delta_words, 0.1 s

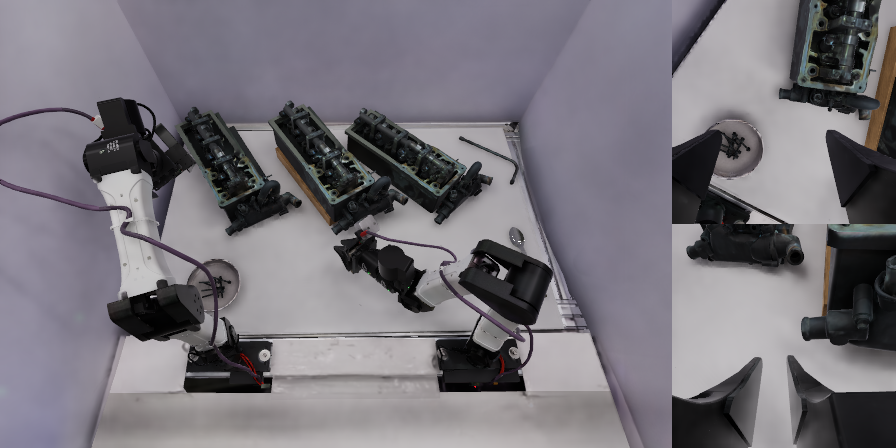R 8 863 427, -69 16 71, 72 11 68, 22. L -368 652 483, -26 80 55, 75 -19 64, 86. Camera 963, 0 87 49, 100 1 0

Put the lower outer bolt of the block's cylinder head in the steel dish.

R right 36 up 6 away 11 tipaway 1 cw 6 tipleft 3 open 1 L right 0 tipaway 0
